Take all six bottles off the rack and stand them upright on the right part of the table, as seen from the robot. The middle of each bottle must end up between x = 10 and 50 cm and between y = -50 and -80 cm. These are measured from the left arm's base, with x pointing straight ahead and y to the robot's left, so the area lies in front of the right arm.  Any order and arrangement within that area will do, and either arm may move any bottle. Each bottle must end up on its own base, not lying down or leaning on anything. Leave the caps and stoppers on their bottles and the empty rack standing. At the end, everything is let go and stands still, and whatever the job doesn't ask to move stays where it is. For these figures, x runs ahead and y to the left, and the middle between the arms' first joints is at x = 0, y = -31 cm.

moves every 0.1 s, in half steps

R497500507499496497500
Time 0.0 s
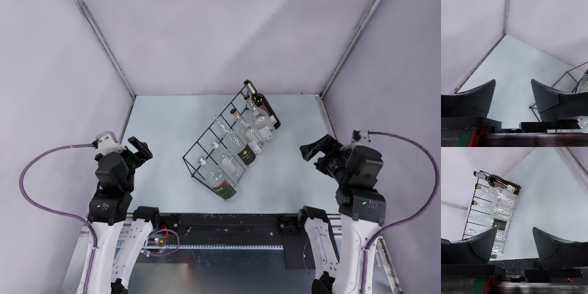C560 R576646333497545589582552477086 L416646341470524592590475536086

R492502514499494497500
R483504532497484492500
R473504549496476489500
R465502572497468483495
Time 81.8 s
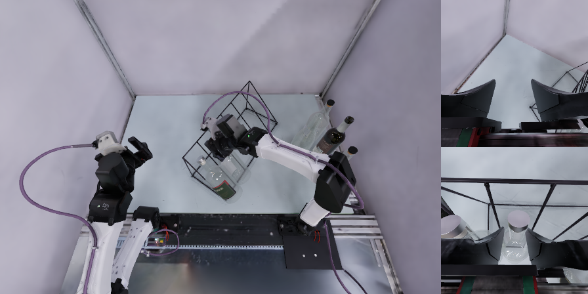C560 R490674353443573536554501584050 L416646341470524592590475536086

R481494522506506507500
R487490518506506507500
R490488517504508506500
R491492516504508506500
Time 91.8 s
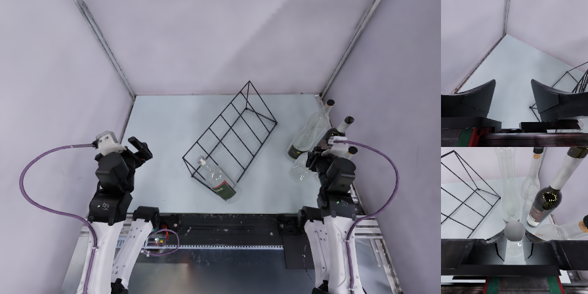C560 R588663344512527596599501487032 L416646341470524592590475536086

R500520500495498498490
R498520499494498499490
R499520497494500499490
R499520497494500499490
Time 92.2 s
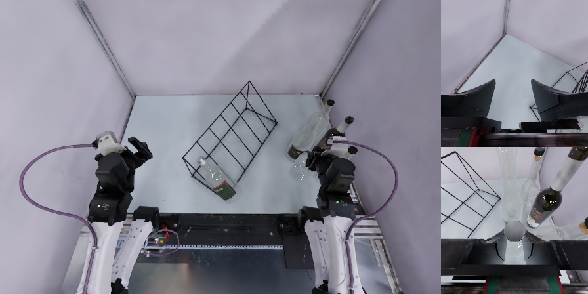C560 R588663344511526596599501488032 L416646341470524592590475536086

R502520496494500499490
R500512496491500500520
R501504494491500500520
R501504494491500500537
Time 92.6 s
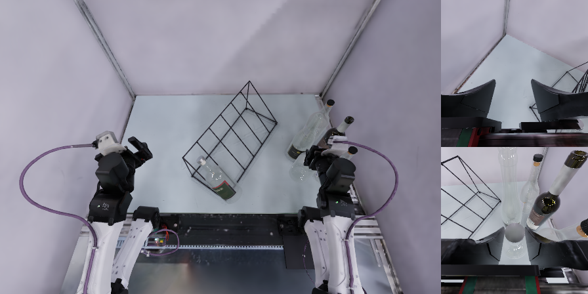C560 R588661345512522597599499488052 L416646341470524592590475536086

R500516491486502502520
R497528488482500505513
R498536486480502506500
R498538486480502506500
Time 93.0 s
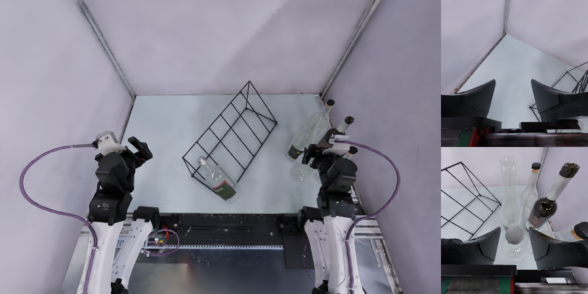C560 R588659346512519597599498488068 L416646341470524592590475536086

R498538486480502506500
R497532483477500507500
R497526479475500506500
R496508470471500506500
R493496462468500507500
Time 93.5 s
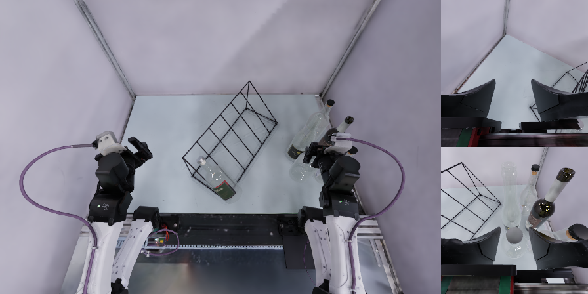C560 R588655345512522597599499488068 L416646341470524592590475536086

R491482452464500508500
R489480447459500508500
R477496445455496508500
R468512446453492507500
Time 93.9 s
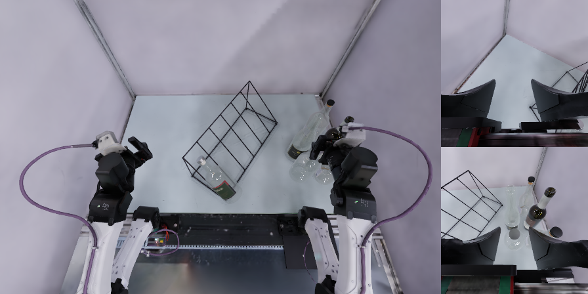C560 R587641341510527596599499489068 L416646341470524592590475536086

R444540450453484507500
R431556453455480506500
R422564458459478503500
R425564461462480500500
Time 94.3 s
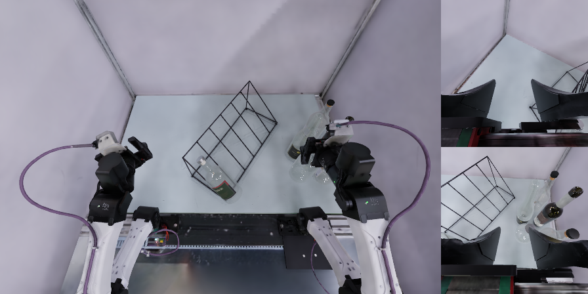C560 R573642337493538592600500508068 L416646341470524592590475536086

R429558468466482498500
R432554471469486497500
R436548473472486494500
R437546474475486493500
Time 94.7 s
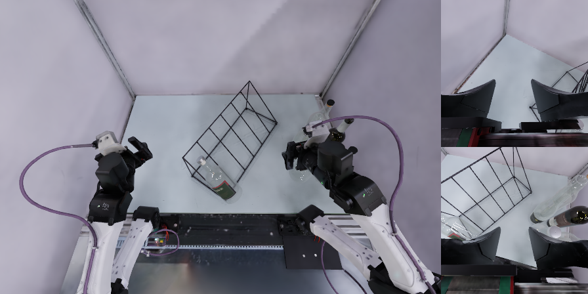C560 R557645335476545586597501526068 L416646341470524592590475536086

R438542476477486492500
R440540477478484490500
R435536479481482489500
R434534481483480490500
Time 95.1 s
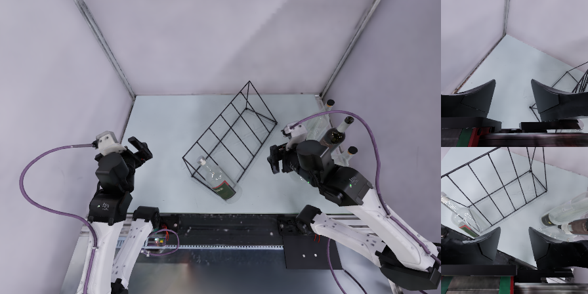C560 R544648333466552578592501540068 L416646341470524592590475536086

R430530481484478491500
R429526483486478492500
R422520482486474492496
R419520480488472492500
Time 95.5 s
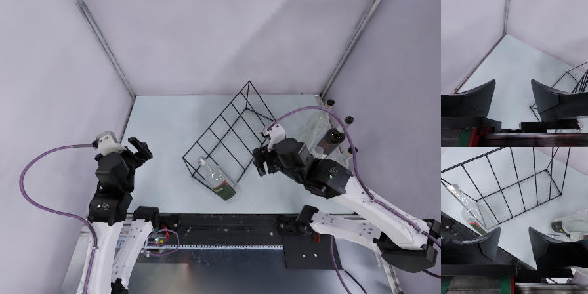C560 R531651333458557570586499552066 L416646341470524592590475536086

R418520478486470492500
R419522476486468492500
R419522476487466490500
R419518474489464491500
